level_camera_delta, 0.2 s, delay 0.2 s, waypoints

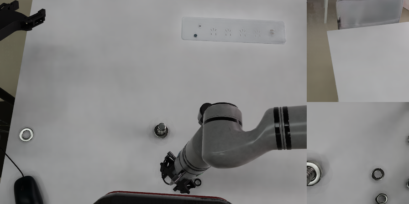R 44 767 30, -17 97 -17, 69 -1 -73, 31. L -293 638 411, 26 58 77, 95 0 -32, 62. Camera 801, 0 96 28, 100 0 0

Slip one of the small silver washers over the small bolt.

R510509510501502500498
